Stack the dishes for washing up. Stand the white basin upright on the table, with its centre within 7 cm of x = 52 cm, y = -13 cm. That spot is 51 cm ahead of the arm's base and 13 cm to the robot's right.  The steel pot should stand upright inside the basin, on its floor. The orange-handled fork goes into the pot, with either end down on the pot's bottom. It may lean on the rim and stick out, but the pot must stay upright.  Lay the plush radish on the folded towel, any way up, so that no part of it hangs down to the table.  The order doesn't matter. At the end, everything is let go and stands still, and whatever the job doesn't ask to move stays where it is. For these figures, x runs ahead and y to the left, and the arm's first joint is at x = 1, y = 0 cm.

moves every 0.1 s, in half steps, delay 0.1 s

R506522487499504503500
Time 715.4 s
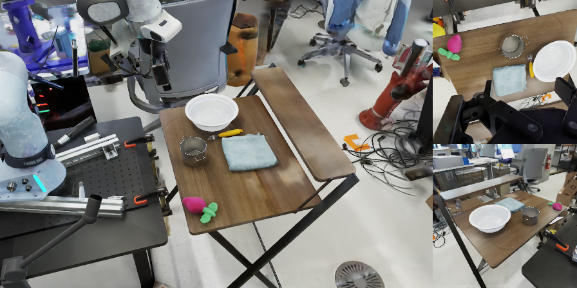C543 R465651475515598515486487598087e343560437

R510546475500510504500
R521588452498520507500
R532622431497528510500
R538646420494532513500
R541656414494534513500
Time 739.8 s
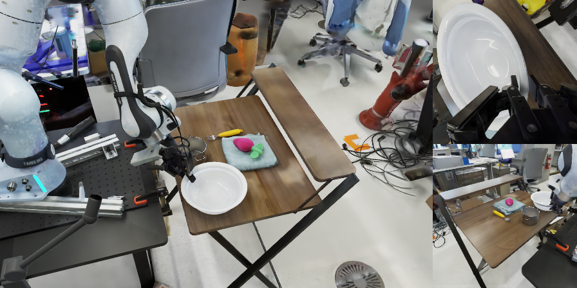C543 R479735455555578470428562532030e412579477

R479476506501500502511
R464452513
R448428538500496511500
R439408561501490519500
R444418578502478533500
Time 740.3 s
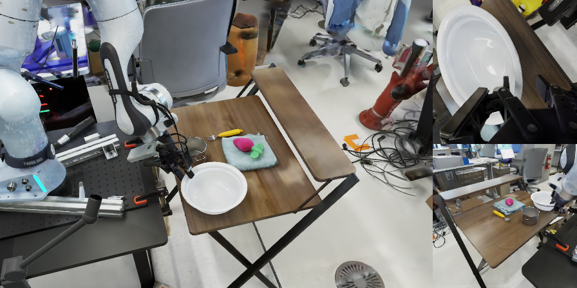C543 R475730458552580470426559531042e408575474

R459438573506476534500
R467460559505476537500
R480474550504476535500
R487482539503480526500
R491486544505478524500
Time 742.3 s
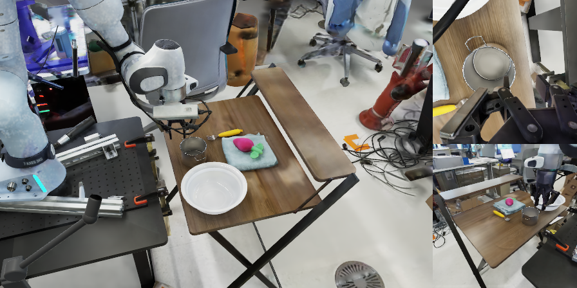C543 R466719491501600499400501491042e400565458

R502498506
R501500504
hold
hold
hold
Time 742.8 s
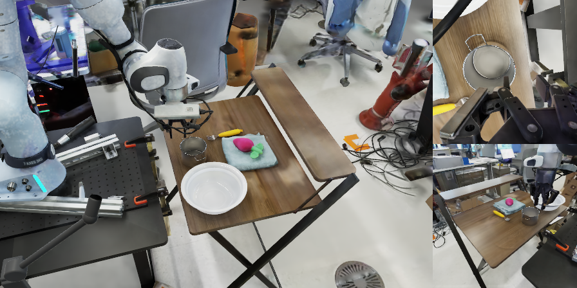C543 R467718491499600500400499491042e401565458

hold
R503524501
R506544500
R509566501
R515582501
R519582499
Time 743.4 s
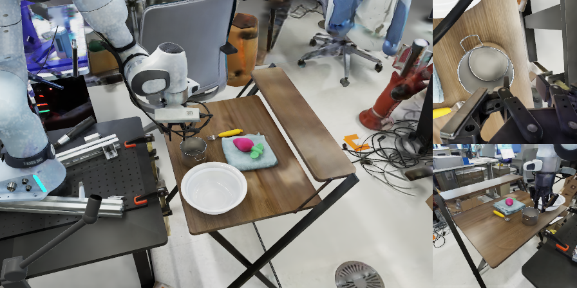C543 R466724491497600500400497491042e405568460

R520576497
R518562497500498494500
R518550497500498494500
R516532498499498492500
R515518499499498492500
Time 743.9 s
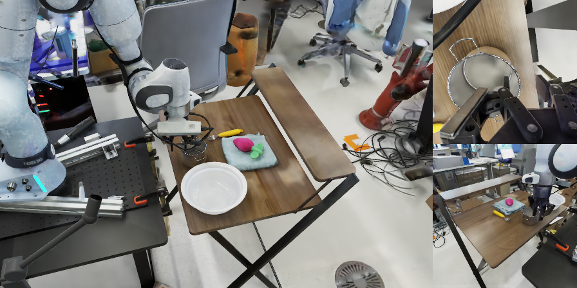C543 R466735491496600501400497491042e413574463

R515508499499498492500
R512504498500498494500
R512502498500498494460
R509504497500500494460
R508504497498500494460
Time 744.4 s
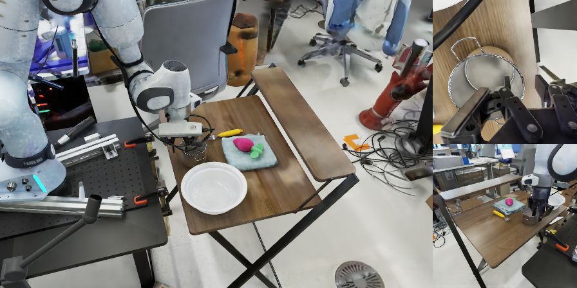C543 R468736491498600501401498490029e415575463

R503504497499502496471
R498504501499502498481
R498502501500502500490
R495502498
R495502498
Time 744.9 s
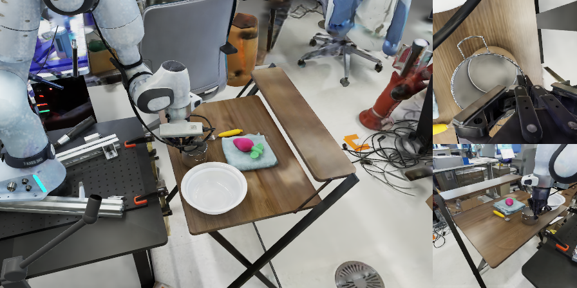C543 R469736491500600500400500490004e414575463

R497474497
R496446495
R498404490
R500364483
R497364480
R492380477
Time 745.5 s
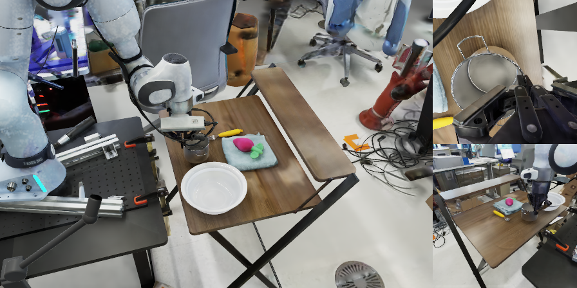C543 R472725490501600499400501491004e409571461

R482420481
R478454487
R476476492504496505496
R479484495504496505496
R486486497
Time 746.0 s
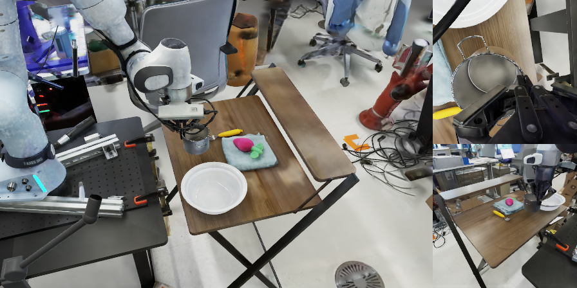C543 R470717488500600500400500492004e400565457

R495486498
R500488500
R501494502
hold
hold
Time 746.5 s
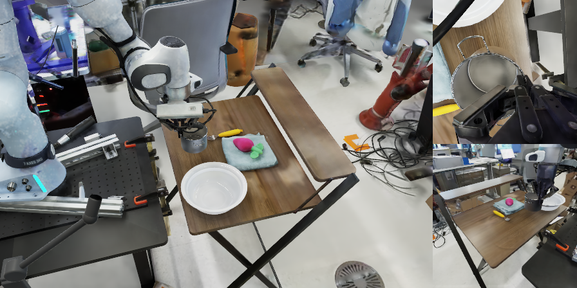C543 R469715488500600501400500490004e398564456

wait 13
R504500500
R504500500
R513490478
R523482453
R541474408
R552466370
R557468342
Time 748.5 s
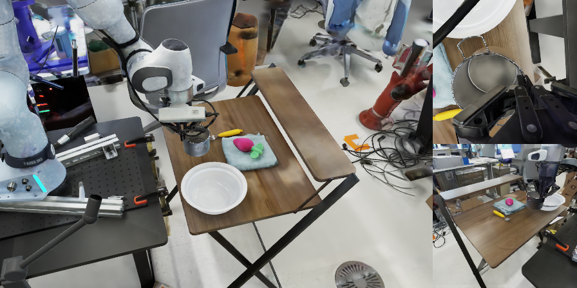C543 R474714479500600501400500491004e399564454

R558472334
R551488345
R547502361
R535538399
R526572431
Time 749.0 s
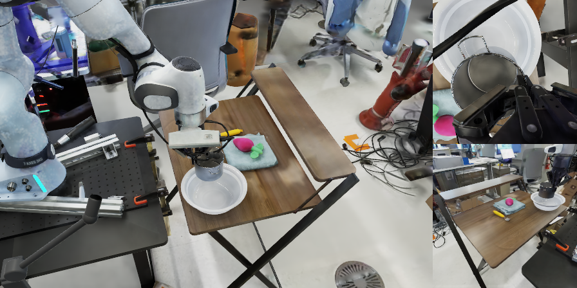C543 R484712449501600500400502492004e402565447

R515602467
R512620487
R512610498
R511592500
R513566501
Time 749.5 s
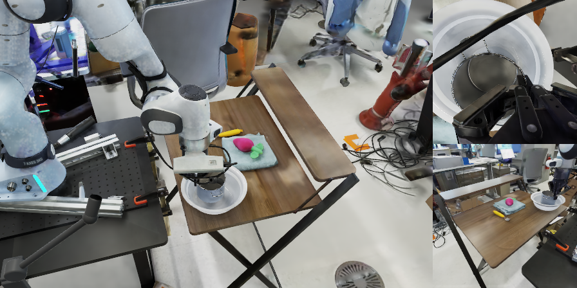C543 R485730445499600500400499491004e414573446

R513546501
R513526501
R510512503
R501510502
R499508503
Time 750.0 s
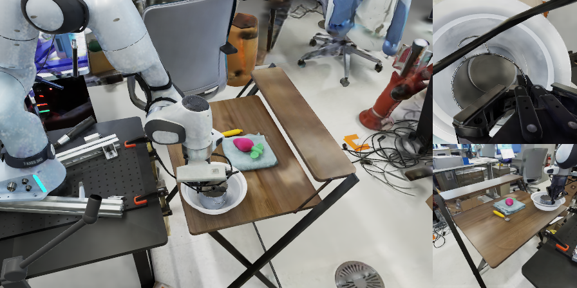C543 R487735444499600500400499491004e420577446

R499508503
R499508503
R497508503
R496506501
R496506501
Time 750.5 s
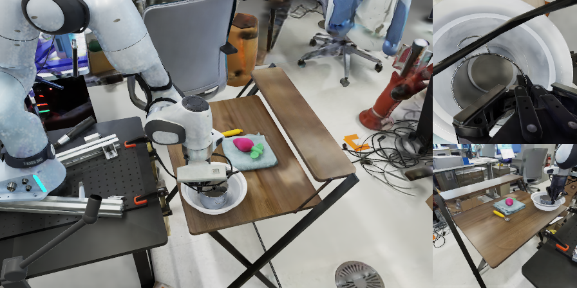C543 R487735445500600500400500491004e420577446

R496506501
R494506502
R494506502
R494506502500500500524
R494506502500500500524
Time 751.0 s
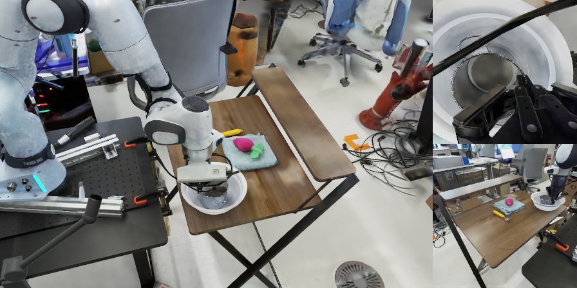C543 R487735445500600501400500490005e420577445

R494504502500500500523
R500498500500500500513
R504464499
R506434498
R505406507499504498500
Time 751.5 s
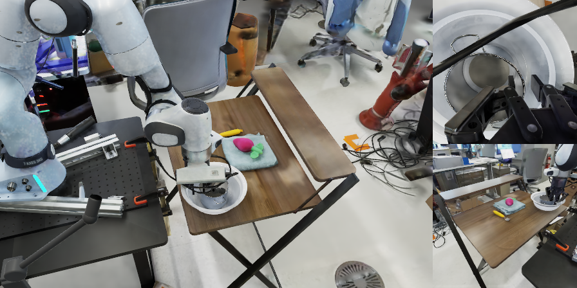C543 R487735445500600501400500490028e420577446

R499386513
R495400551501524497507
R495424585504544494507
R496454632507564491506
R500474662511576490500
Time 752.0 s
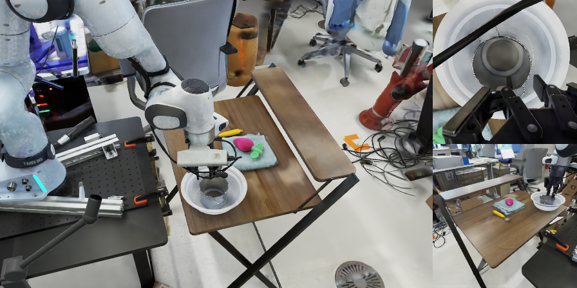C543 R491722454505600503400505506035e412571449

R510486676514584486500
R518490675516586486500
R524494668516588486500
R530498662519590487500
R539504663520590486500
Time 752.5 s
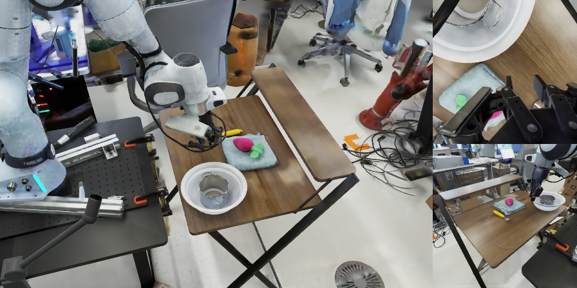C543 R493720488517598508417510556035e411573463

R544510665523588487500
R546526654523584487500
R546542641524578489500
R540544602518562491500
R537542572514546493500
